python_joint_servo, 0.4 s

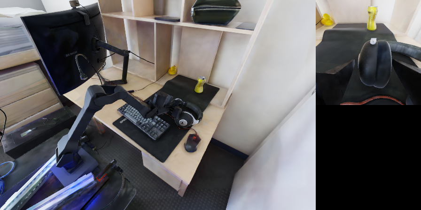R joints -23 132 76 33 -14 -7, 567 -198 77, 92 -14 -38, -14 -99 2, 74. Camera -6 -467 618, 63 42 -65, 56 -83 0
arm.servo_j([-0.403, 2.306, 1.320, 0.584, -0.237, -0.119])
arm.gripper.move(0.074)

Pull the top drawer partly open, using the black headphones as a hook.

arm.servo_j([-0.400, 2.310, 1.318, 0.589, -0.239, -0.113])
arm.gripper.move(0.004)
